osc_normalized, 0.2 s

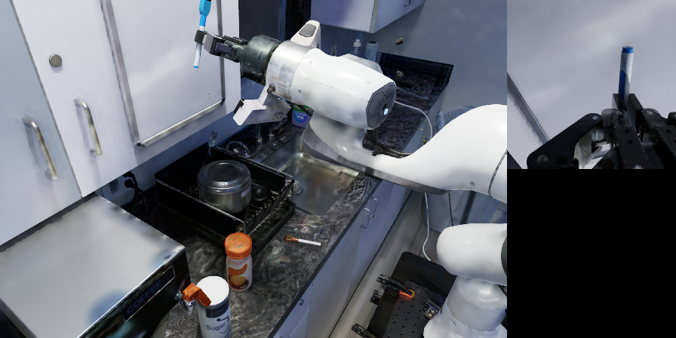R 589 189 699, 99 -6 12, 1 94 34, 9. Camera 139 688 873, 46 -68 -57, -82 -57 0

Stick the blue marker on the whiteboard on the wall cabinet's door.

[-0.002, -0.001, 0.001, 0.000, 0.000, 0.000, 1.00]
